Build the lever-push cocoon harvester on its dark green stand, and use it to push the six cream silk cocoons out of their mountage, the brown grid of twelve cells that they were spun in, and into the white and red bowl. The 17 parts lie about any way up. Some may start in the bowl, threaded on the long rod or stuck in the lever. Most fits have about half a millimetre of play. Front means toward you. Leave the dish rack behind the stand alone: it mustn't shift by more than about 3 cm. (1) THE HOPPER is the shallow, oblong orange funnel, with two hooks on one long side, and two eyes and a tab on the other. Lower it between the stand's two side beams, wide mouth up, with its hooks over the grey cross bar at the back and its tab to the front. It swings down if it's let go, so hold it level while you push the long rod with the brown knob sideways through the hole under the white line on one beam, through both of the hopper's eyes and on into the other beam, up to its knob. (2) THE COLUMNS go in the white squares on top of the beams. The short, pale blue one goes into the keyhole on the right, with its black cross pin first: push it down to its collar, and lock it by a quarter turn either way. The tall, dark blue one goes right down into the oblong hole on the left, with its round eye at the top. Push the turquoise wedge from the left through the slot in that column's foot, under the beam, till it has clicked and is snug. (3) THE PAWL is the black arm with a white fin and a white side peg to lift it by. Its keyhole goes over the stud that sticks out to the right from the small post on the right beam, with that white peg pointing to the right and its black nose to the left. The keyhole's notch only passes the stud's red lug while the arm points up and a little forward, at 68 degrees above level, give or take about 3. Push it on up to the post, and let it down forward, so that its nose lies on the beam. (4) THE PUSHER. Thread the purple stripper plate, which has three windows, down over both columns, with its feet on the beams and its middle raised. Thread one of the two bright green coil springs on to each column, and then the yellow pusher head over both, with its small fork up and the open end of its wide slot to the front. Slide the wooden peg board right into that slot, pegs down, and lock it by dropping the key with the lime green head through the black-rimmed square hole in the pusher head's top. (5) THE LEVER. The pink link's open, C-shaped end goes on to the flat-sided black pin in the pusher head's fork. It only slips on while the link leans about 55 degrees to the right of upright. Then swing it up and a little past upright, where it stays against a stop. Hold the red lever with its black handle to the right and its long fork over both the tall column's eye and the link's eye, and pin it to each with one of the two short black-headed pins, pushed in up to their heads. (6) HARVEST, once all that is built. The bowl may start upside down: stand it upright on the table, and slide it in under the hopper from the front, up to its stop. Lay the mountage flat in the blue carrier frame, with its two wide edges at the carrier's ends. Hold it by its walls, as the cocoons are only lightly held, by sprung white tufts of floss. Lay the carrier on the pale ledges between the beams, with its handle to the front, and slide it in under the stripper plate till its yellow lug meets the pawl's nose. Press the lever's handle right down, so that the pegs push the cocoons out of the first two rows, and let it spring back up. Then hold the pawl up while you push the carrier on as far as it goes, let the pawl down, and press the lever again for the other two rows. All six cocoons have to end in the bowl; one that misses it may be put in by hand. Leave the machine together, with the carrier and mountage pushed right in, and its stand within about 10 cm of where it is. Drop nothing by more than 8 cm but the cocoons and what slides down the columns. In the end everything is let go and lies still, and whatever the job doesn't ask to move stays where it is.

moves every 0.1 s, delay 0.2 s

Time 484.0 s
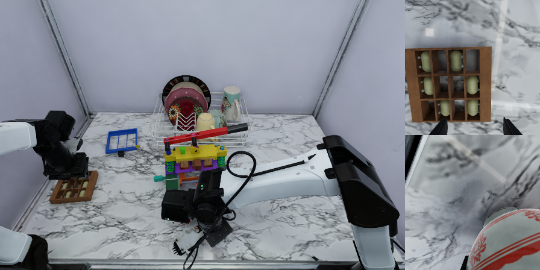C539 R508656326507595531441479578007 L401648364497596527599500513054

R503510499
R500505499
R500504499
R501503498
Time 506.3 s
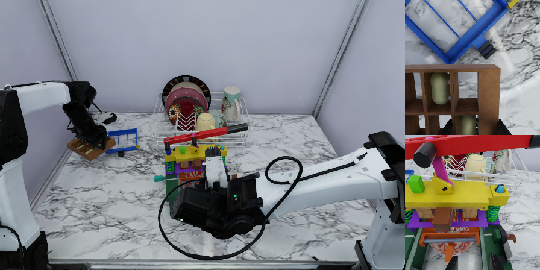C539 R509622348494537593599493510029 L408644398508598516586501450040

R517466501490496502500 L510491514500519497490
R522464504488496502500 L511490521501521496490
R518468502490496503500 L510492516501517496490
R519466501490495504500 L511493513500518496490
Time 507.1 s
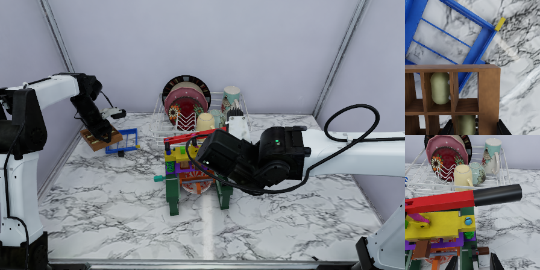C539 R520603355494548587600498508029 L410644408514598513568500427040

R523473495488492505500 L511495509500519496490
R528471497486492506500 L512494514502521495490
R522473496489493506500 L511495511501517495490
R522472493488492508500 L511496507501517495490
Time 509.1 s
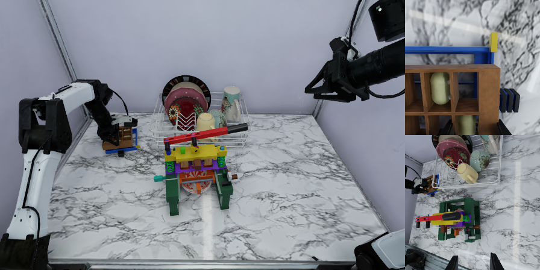C539 R564567364452569555586550512029 L415658418523597503526497403039

R493505504508475528500 L506492502502503496490
R493507502509477526500 L506490502502503496490
R493508498511480523500 L506490502502503496490
R493510495511483521500 L506490502502502496490
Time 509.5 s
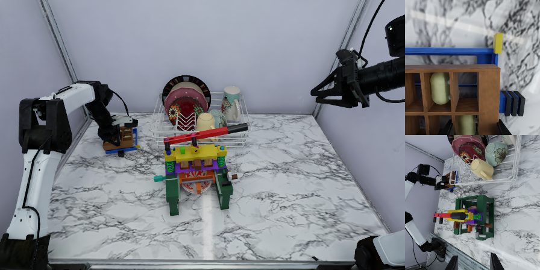C539 R570575370431557544569571515029 L415658419523597504525498403039

R493515492511485519500 L505490502502502497490
R491503490511487516500 L503491502
R491504488511489514500 L501492502
R491507486510490513500 L500494501
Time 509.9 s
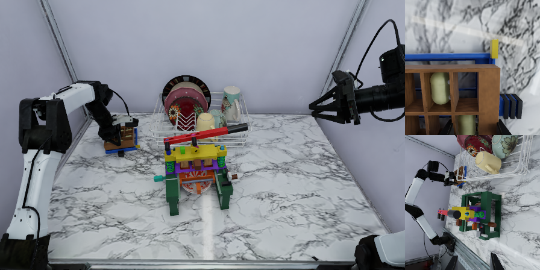C539 R573587371422548540558580515029 L416658419526596504523498403039

R492519484507491514500 L500496500
R492511486508491512500 L499497499
R491511485508492511500 L499498500
R490509484508492511500 L499498500
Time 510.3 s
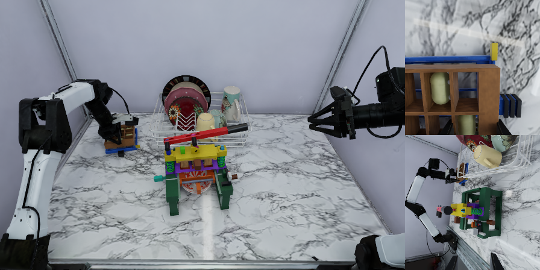C539 R574595369419545538553584514029 L417657419527596505523499403039

R490513481507492511500 L499498501
R490511482506492511500 L499498501
R489505484508493510500 L499498501
R489500485508493510500 L499498501
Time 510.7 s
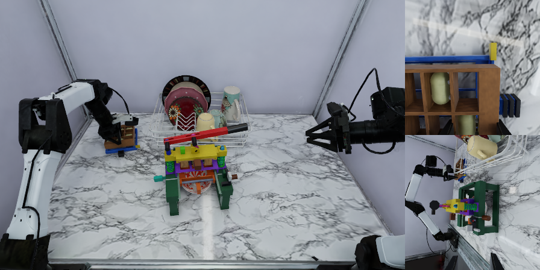C539 R575604366417543536549586511029 L417657419527596504523498403039

R489496486509493509500 L500498501
R490493488508493509500 L499498501
R490494488508493509500 L499498501
R489494488508493509500
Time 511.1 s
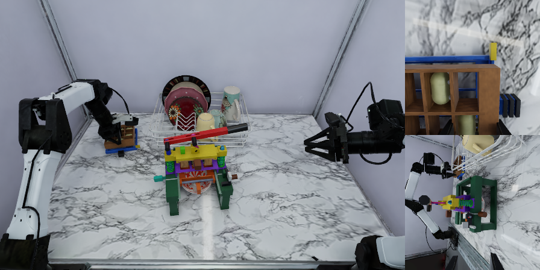C539 R575610364416541536548587510029 L417657419527596505523498403039

R489494487508494509500
R489493487508494508500
R490490488508494508500
R490488491507494508500
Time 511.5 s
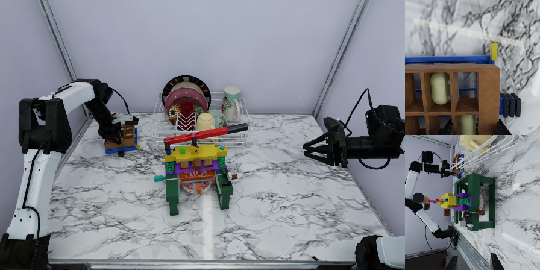C539 R574613363416541535547588510029 L417656419527596505523499403039

R490487492507494508500
R490487492507494508500
R490487491507494508500
R490487491507494508500
R490487492506494508500
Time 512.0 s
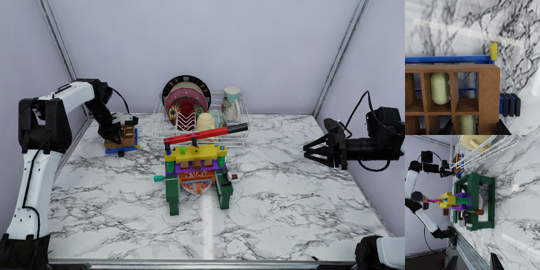C539 R574614362416541536547588510029 L417656419527596505523499403039

R492487494506495507500
R494490496504496505500
R496494497502497504500
R498497498
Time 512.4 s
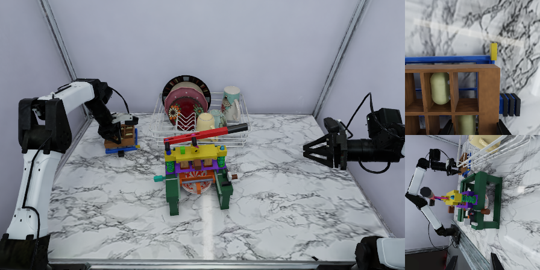C539 R573611361413535535542589516029 L417656419527596505523499403039

hold
hold
R500502500
R501502500
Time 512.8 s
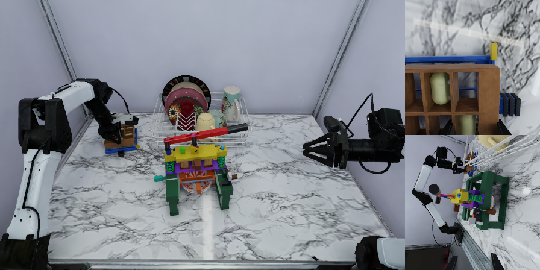C539 R572610360411532533539590519029 L417656419527596505523499403039

R501502501
R501502501
R500502500
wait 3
L500502501
L501503502
L501506501
L501510501
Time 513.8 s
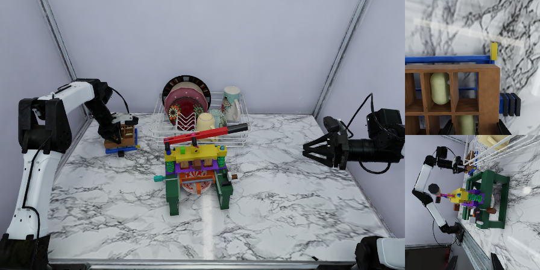C539 R572610360411532533539590518029 L417656419526596505523499403039

L501512499
L501512499
L501512499
L501512498
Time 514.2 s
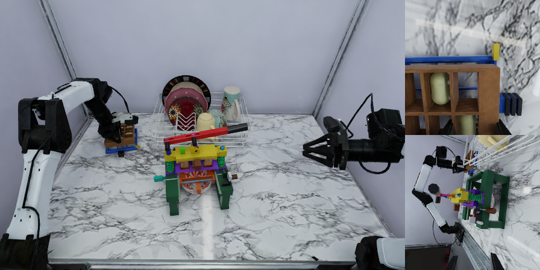C539 R572610360411532533539590518029 L417656420526596506523500403039

L501512498
L501511497
L501509498
L501507499
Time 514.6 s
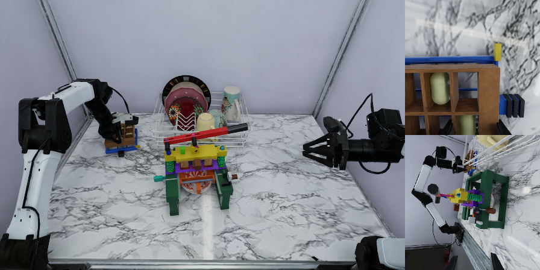C539 R572610360411532533539590518029 L417656420526596506523500403039

L501504500
L501503499
L501503499
L501504499
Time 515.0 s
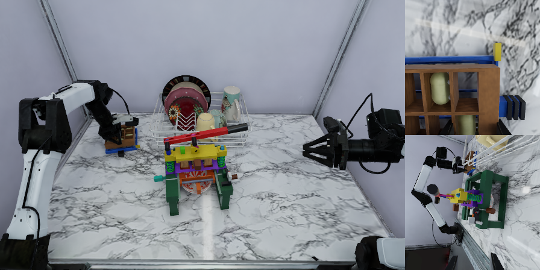C539 R572610360411532533539590518029 L417657420526596506523500403039

L501503499
L500503499
L500503499
L500503499
L500503499
L500503499
L500503499
L500503499
L500503499
L500503499
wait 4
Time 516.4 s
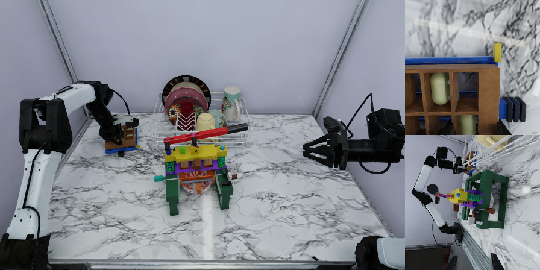C539 R572610360411532533539590518029 L417659420526596505523499403039

hold
L500501500
L500502500
L500503500
L500504501
L500504502
L500504502
L500505501
L500505501
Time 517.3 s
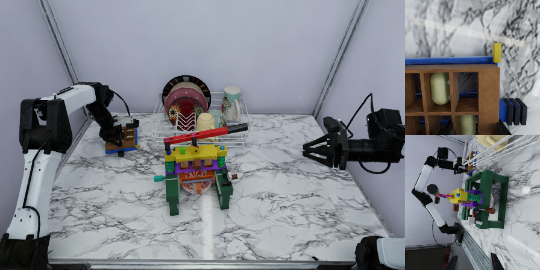C539 R572610360411532533539590518029 L417660419526596505523499403039

L500505501
L500504502
L501505502
L500505502
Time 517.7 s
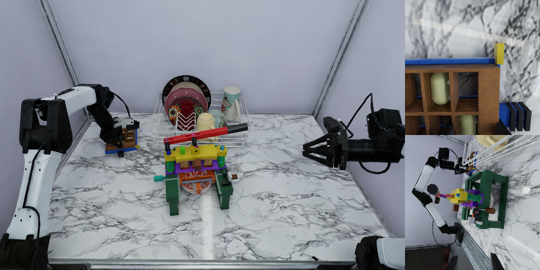C539 R572610360411532533539590518029 L417661419526596505523499403039

L500506501
L500506501
L500500500
hold
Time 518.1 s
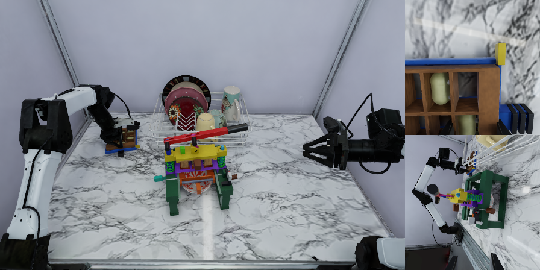C539 R572610360411532533539590518029 L417662420526596506523500403039

hold
hold
L500500500500500500514
L500500500500500500514
L500500500500500500514
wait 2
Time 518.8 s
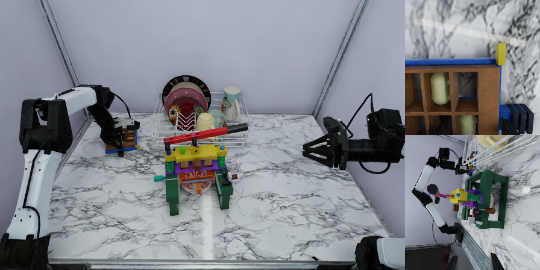C539 R572610360411532533539590518029 L417662420526596506523500403052

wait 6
L498493500
L496486499
L494474498500499500500
L491463499501498501500
L495463499501491502500
L498469497501484504500
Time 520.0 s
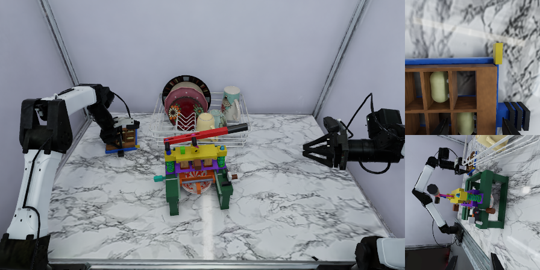C539 R572610360411532533539590518029 L417660420526596505523499403052

L500476495501478505500
L501476496503474506500
L504475499507473506500
L505475504509472506500
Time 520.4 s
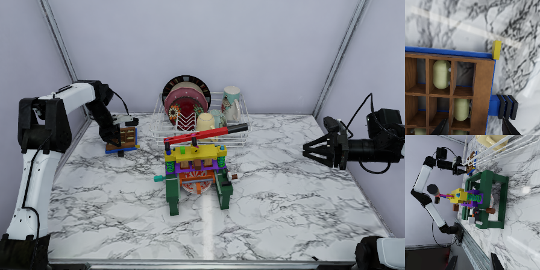C539 R572610360411532533539590518029 L416657416521598503538495408052

L503477505511471505500
L501478507512470504500
L500480505512470503500
L500478506513470503500
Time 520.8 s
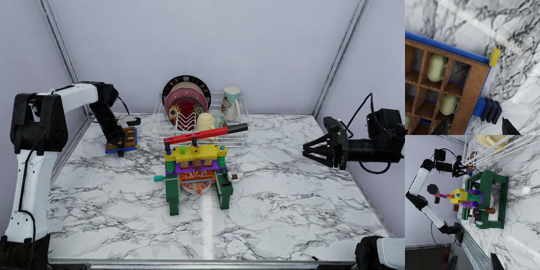C539 R572610360411532533539590518029 L419656414515598509557499418052

L501477507514470502500
L501477506515470501500
L501478505515470500500
L500478504516470500500
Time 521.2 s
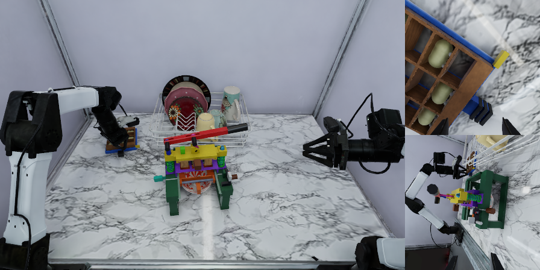C539 R572610360411532533539590518029 L420657411508598516576504435052

L500478505516470499500
L500478504517470499500
L500477504517471498500
L499478503518471497500
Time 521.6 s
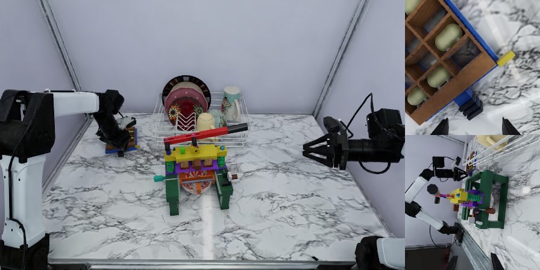C539 R572610360411532533539590518029 L421657408502597523590508458052

L498478503518471496500
L498478502519471495500
L498478503519472495500
L498478504518475495500
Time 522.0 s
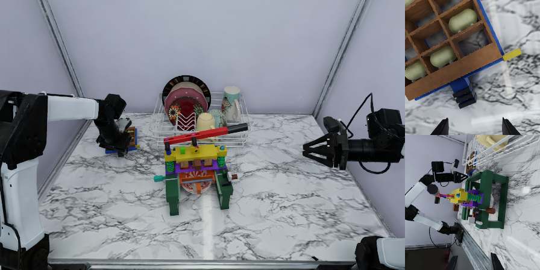C539 R572610360411532533539590518029 L422657403497595531599508485052

L497478506517478496500
L496479507517480496500
L496480506516482496500
L496480504516483496500
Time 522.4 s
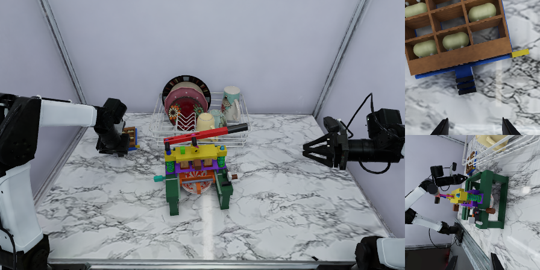C539 R572610360411532533539590518029 L422656400494593537600505504052

L497479506515485497500
L498479509513489498500
L498479511511493499500
L497481511510495500500
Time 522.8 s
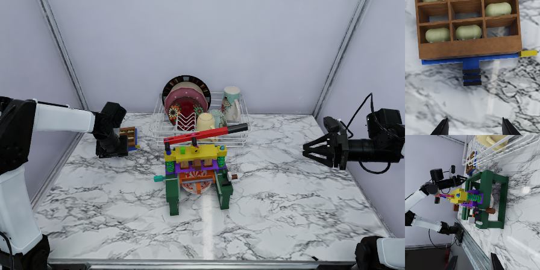C539 R572610360411532533539590518029 L422656398491590542598501519052

L497482510509497501500
L496482509508497501500
L497482509508498501500
L497484508507498501500
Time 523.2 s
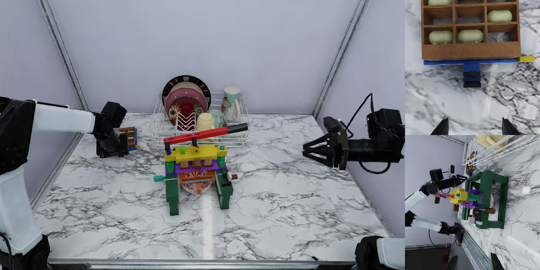C539 R572610360411532533539590518029 L422656399491589544598500521052

L498489506505499501500
L499496503
hold
L500503499
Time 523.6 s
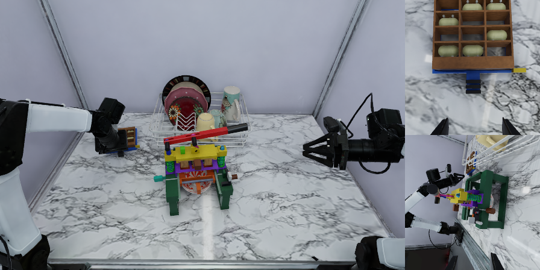C539 R572610360411532533539590518029 L421651401489586550597499523052

L501503499
L500503499
L500503499
L500503499
L500503499
L500503499
L500503499
L500503499
L500503499
L500503499
L500503499
L500502499
L500502499
L500502499
L497513506499500499495
L495522511499500499495
L495522512
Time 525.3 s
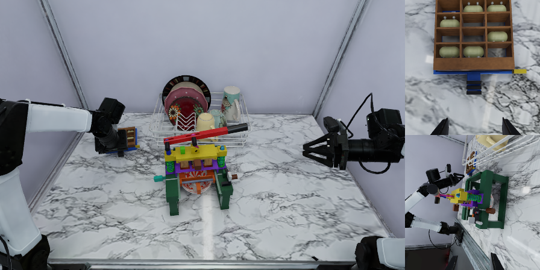C539 R572610360411532533539590518029 L421651401489586550597500523052

L495519514
L495512515
L496509517504501499500
L497509515503501499500
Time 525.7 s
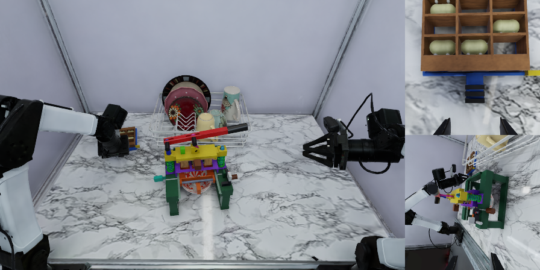C539 R572610360411532533539590518029 L420660403488588547597500523048

L497506514503501499500
L497504513503500499500
L497502513503500499500
L497501513503500499500
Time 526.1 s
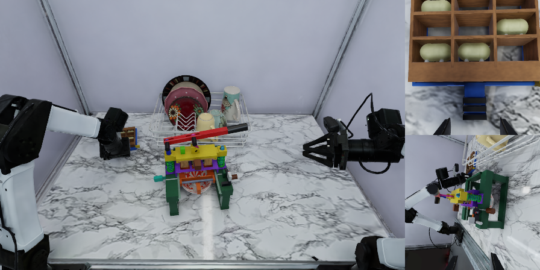C539 R572610360411532533539590518029 L420664405488588547597501523048

L497501514503501499500
L497500514503501499500
L498496514504501499500
L498496512503500499500
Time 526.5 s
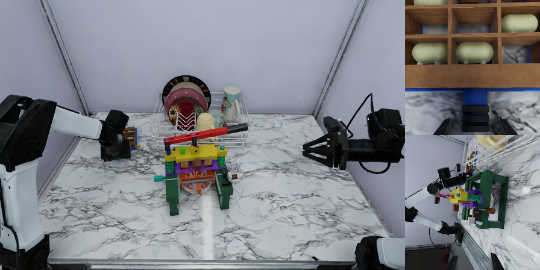C539 R572610360411532533539590518029 L420666406488588547597501523048

L498496510
L498496509
L498496509
L498496509
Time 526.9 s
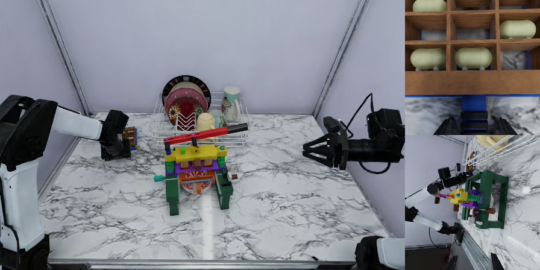C539 R572610360411532533539590518029 L420666407489587548597500523048

L498496508
L498496506
L500496504
L501496503
L502496502
